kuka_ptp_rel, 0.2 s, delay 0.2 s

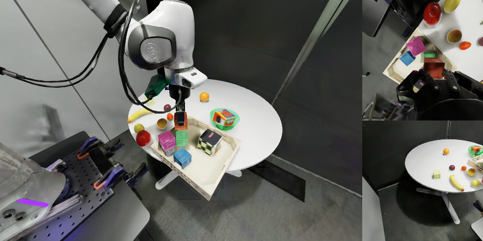R joints -16 11 -6 -134 1 145 26, 483 -194 152, 0 -1 -100, 75 66 0, 48. Camera 204 -440 468, 57 50 -65, 64 -76 -2

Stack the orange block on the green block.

PTP_REL {A1 0.08, A2 2.11, A3 0.03, A4 -0.07, A5 0.42, A6 2.99, A7 0.30}
GRIP(8.6)
